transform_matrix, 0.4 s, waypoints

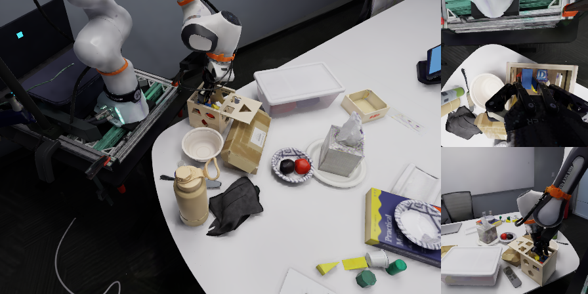R 273 117 113, -25 -14 -96, -1 99 -14, 35. Camera 662 -571 834, -26 56 -79, 91 42 0
matrix: -0.968 -0.012 -0.250 0.273 0.024 0.990 -0.139 0.117 0.249 -0.140 -0.958 0.113; gripper: 0.035

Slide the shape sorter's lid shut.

matrix: -0.970 -0.006 -0.244 0.274 0.027 0.991 -0.134 0.115 0.242 -0.136 -0.961 0.150
